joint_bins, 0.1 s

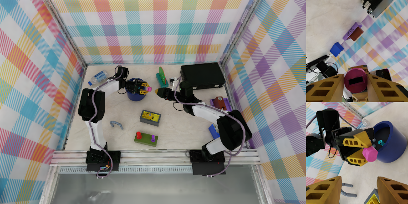R joints 28 85 44 23 -32 46, 336 -26 207, 46 84 -27, 39 -47 -79, 43. L joints -15 114 79 -20 69 -80, 388 43 167, -4 -95 -29, 68 -24 69, 27. Camera -172 1 967, 50 1 -87, -1 -100 -1

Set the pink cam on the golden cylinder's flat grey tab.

129 131 129 129 129 129 121 129 127 126 132 132 126 0
